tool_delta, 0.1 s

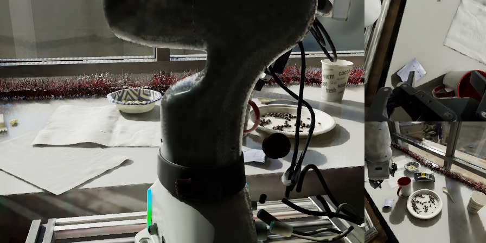R 120 193 751, -39 92 -2, -41 -16 90, 88. Camera 347, 0 35 94, 100 -1 0

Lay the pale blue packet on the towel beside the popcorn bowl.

R475458500491510542500
